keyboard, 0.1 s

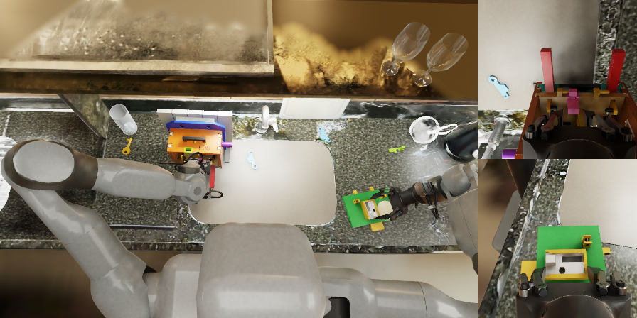R 488 1129 215, -48 87 -11, -20 1 98, 65. L -119 1075 371, 2 86 51, -100 0 5, 31. Camera 1217, 1 94 33, 100 -1 0

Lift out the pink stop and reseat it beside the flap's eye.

R> x13 L> f3 w1
